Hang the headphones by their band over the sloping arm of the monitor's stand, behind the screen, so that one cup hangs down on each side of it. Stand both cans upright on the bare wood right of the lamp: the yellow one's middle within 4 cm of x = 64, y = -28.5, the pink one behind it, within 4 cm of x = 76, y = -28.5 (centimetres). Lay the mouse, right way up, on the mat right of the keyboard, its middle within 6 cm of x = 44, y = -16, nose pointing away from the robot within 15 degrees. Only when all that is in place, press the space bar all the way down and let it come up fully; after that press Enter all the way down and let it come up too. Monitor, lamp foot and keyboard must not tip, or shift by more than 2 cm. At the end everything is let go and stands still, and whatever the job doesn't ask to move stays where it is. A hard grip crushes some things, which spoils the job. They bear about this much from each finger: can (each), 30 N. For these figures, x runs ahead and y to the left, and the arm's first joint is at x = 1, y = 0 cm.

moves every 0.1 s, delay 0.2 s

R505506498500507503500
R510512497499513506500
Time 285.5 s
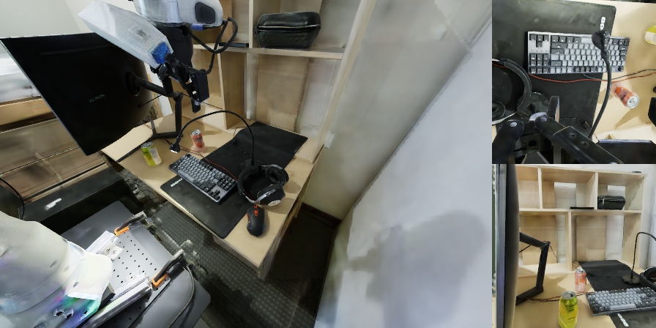C541 R459542349483594529419470550089e380471252

R518522494499524511500
R525529494499532514500
R530535493499538517500
R532537492499541518500
R533538493499543519500
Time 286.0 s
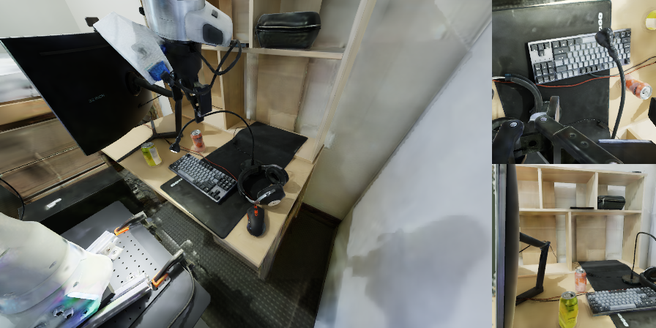C541 R463547348480593531435463566089e382470255

R533538493498545520500
R532540494498545520500
R532542494498545520500
R531546495498545520493
R530548495498545520493
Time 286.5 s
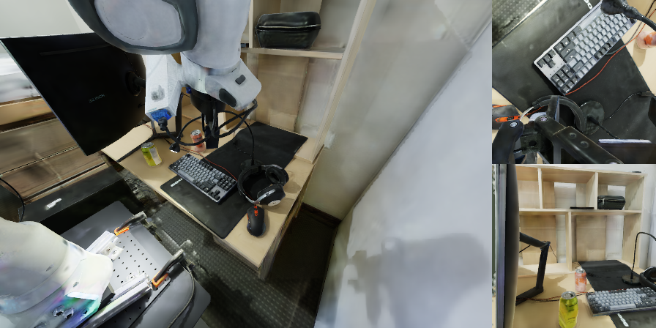C541 R474561345477588542487455588089e388468263

R528552496497545520489
R527554496497545521495
R526557497497545521488
R526559498497545521493
R525561498497544520485
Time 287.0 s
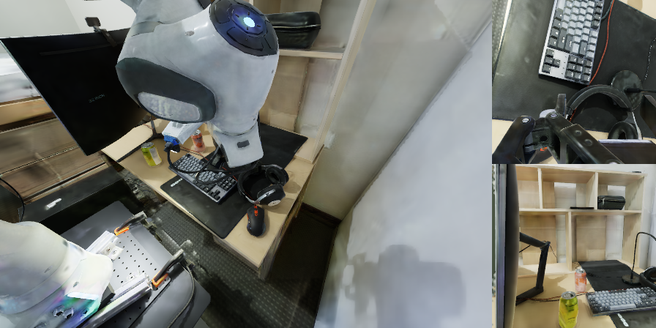C541 R483579344481583552546461580076e397467272

R524562499497544520492
R521557499497539518487
R519551500497535516495
R516539502497527513492
R515529504497521510500
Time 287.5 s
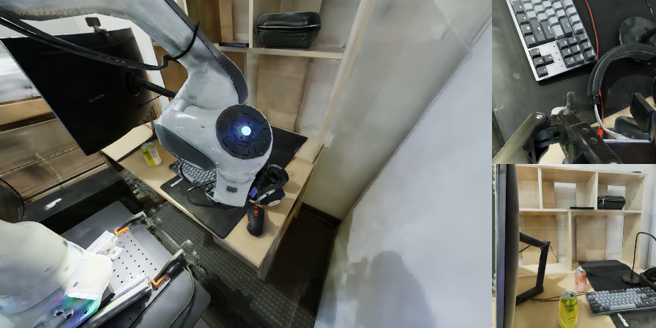C541 R491600343490581558587479544057e410469284

R513516506498514506500
R511508506499509503500
R508502505499505501500
R507499505500504500500
R506498505500503500500
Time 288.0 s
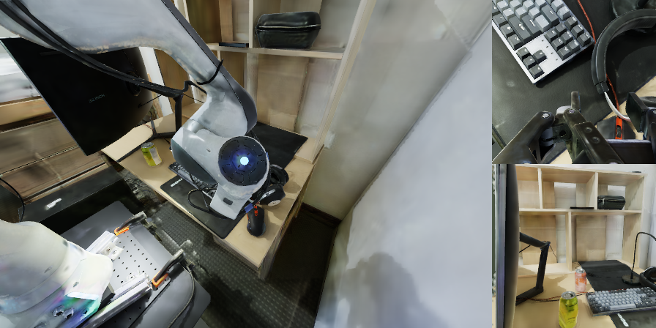C541 R493610343493581558596490526051e416472292

R505498504
R504499504
R502500503
hold
hold
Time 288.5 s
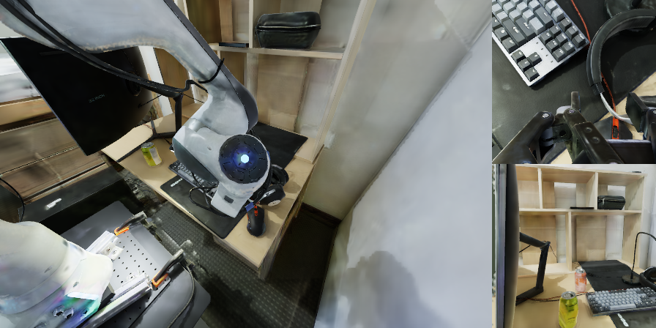C541 R495609344495581558597490523051e417472292

hold
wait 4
R500509507
R499519514
R497535526
R497548533499497499500
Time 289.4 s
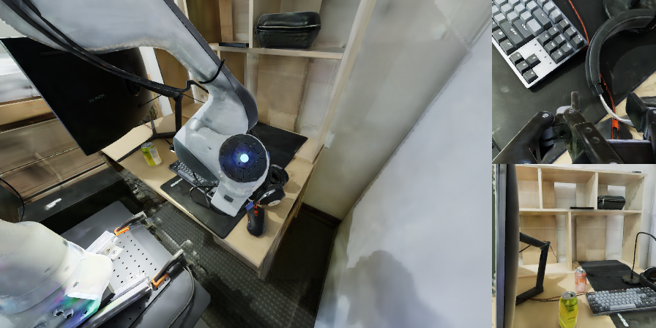C541 R495610345495581559597490522051e418473294

R497557537498496498500
R499561537498495498500
R501555532498496498500
R503548527499497498500
R505536520499497497500
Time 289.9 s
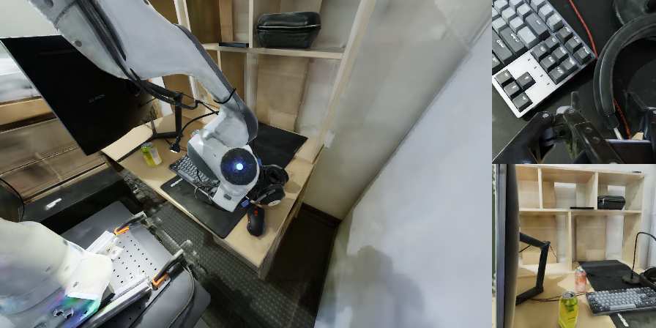C541 R492625358494581559597491522051e425479306

R506526514500497497500
R506514508500498497500
R506506503501498497500
R504501501501498497500
R503498500501498497500
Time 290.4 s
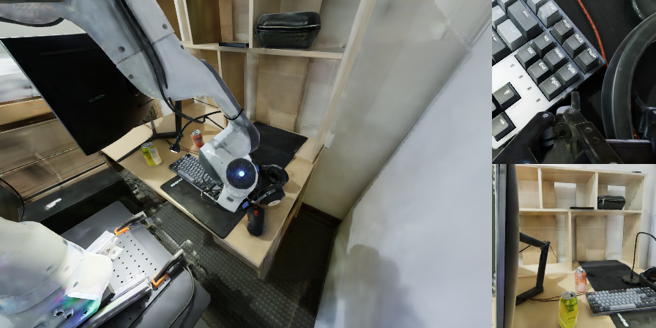C541 R492638364493582557597492523051e431488315

R502498500501498498460
R502498499501498498460
R501498499500498498460
R501499499500499499461
R501499499500499499470
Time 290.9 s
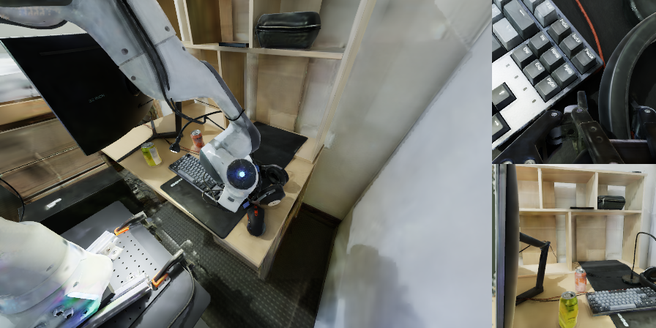C541 R493638365494581558597490524035e432488316

R500499499500500500480
R500499499500500500484
R500499499500500500484
R500499499500500500484
hold
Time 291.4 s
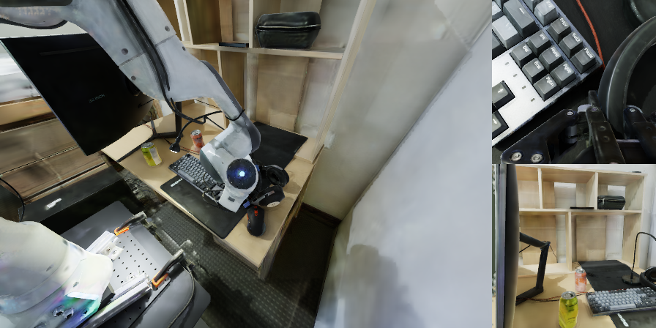C541 R493638365494582558596490525017e431488315

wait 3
R499489497
R498480494
R496461490
R495444487
R494423487502500504490
R493410490503500507490
R492397495504499512490
R491390500505497518490
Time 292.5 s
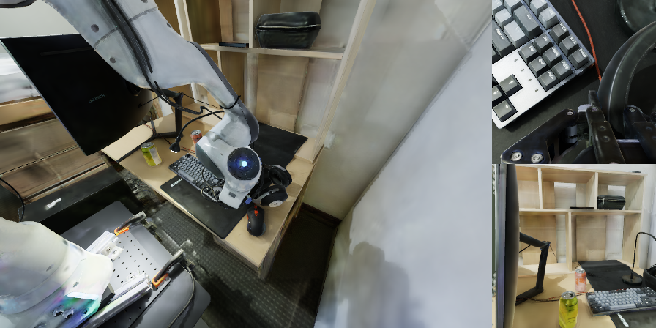C541 R494627361494583556596490526017e427482309

R491388501506496522490
R494388501505496523490
R497391502504496524490
R498394503502495525490
R494397508501494526490
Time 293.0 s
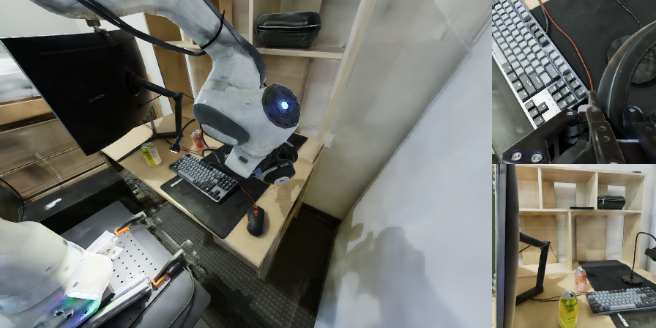C541 R494590361475576561595506531017e416472292

R491399512500493527490
R484403518500493528490
R479407523499492528490
R471414531500492529490
R465418538500492530490
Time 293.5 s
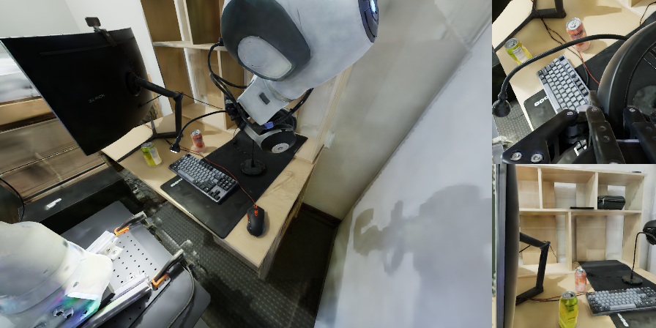C541 R490551365451560563587530539017e415471288

R456426546500491529490
R450433550500491529490
R442442555500491527490
R436448557500491526490
R430457558499491525490
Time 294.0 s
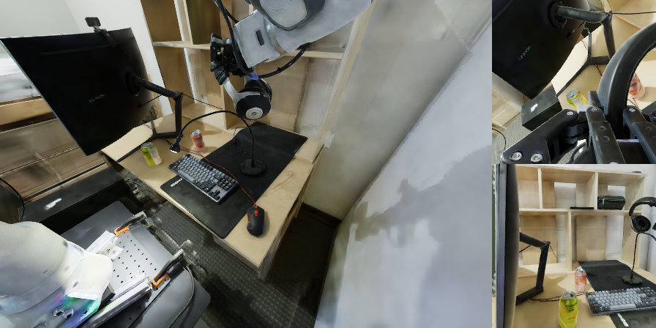C541 R476522379429537560569554548017e418472292

R427462558499492524490
R430471552499493522490
R435476546499494519490
R450482534499496515490
R463485526498498512490
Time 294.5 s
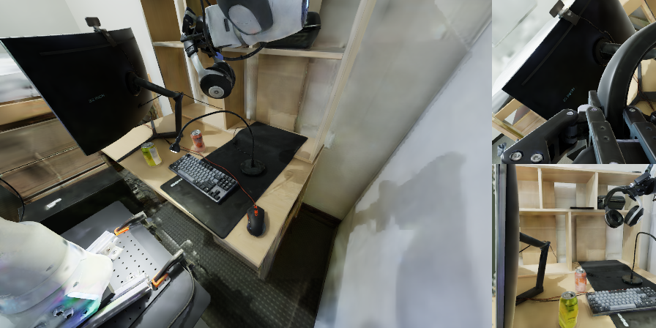C541 R452509402417515554548567557017e416472297

R478488514497500509490
R488490507497500506490
R494491503497501505490
R495491502497501504490
R495491502497501504490
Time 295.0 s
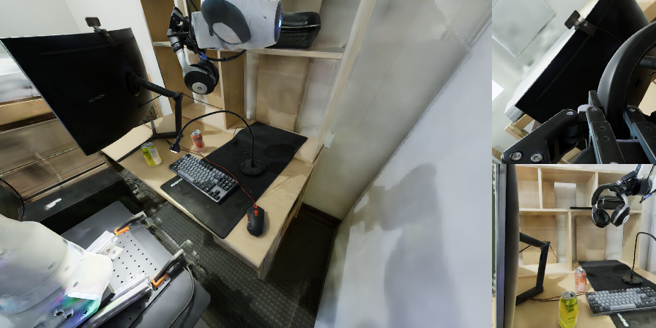C541 R441507409414506551540570559017e414472299

R495492501497500504490
R494493501498500503490
R495495500
R496497500
hold
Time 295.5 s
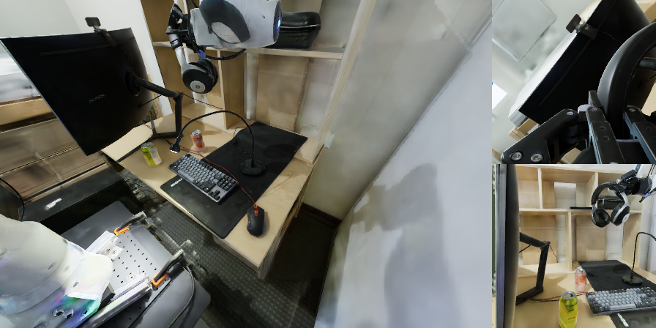C541 R441505410414505551538573557017e414472299

hold
hold
hold
hold
hold
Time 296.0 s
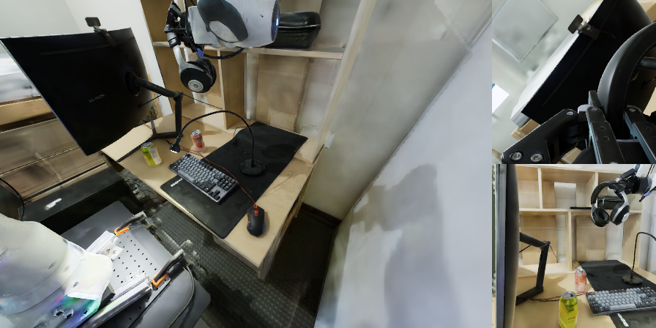C541 R440505410414504551537573557017e413472298

hold
R488499510500499501490
R476497519501499503490
R456495534501498507490
R441494545501497509490
R429493552501496511490
R424492555501496511490
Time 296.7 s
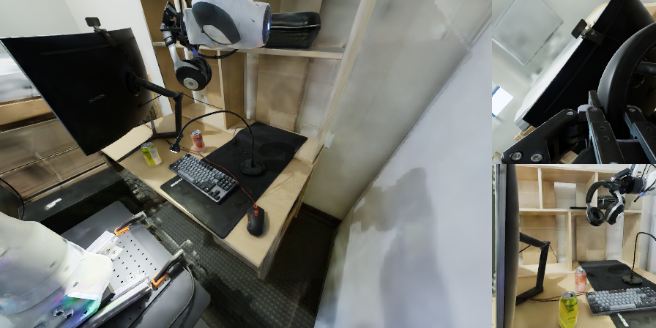C541 R433503416414500550534574559017e412472300

R425492556501496512490
R427493557501496512490
R429494558501496512490
R431494560501496512490
R432493562501495512490
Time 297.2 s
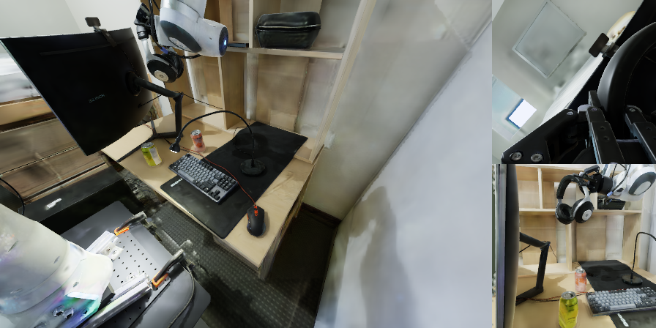C541 R403499436412485546520576562017e407473306

R432491565502495512490
R439502561502495511490
R446513557502496510490
R467530542502497507490
R486542529502498504490
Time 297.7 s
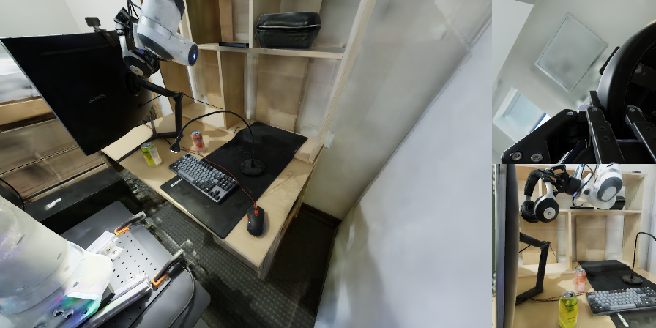C541 R375497456414471542505578563017e404477317

R501544518503499501490
R508541511504500500490
R507542507503500499490
R505546504503499499490
R504552504
